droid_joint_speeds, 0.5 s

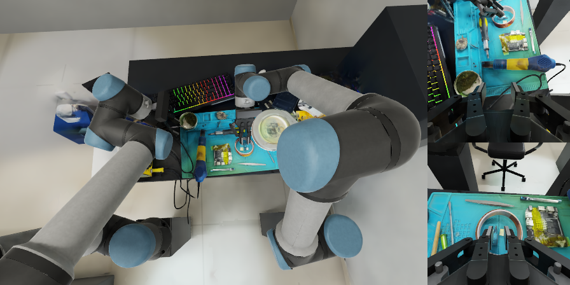R joints -169 -62 101 -86 -84 184, 369 -77 54, -69 -2 -72, -6 100 3, 19. L joints -200 -97 130 -131 -116 73, 392 198 176, -4 -46 -89, -100 8 0, 40. Camera 75 56 898, 32 0 -95, -5 -100 -2

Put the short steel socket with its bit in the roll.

[0.02, 0.11, -0.26, 0.15, 0.02, 0.02, 0.78, 0.00, 0.00, 0.00, 0.00, 0.00, 0.00, 0.53]
